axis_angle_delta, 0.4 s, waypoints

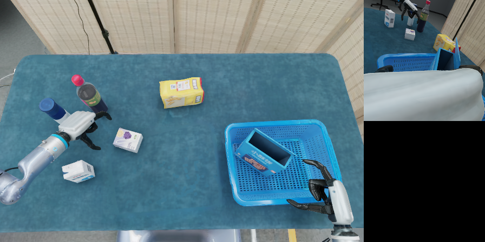R 308 -330 197, 43 88 -21, 88 -36 31, 105, tips -19 68 139, -24 159 138, -30 78 90, -45 81 82, -56 79 62. L 468 262 89, -11 -65 -75, 97 -22 5, 97, tips 15 70 138, 26 154 139, 27 77 85, 41 83 72, 57 79 64. Camera 229 -7 838, 36 0 -93, 2 -100 1

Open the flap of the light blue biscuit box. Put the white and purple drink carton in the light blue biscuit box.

right position: -0.9 0.7 -0.4; rotation: 0.96 0.21 -0.17 9.4
left position: 1.2 -1.3 -2.7; rotation: -0.04 0.68 -0.73 3.6; gripper: 9.4; thumb: 0.0 0.0 0.0
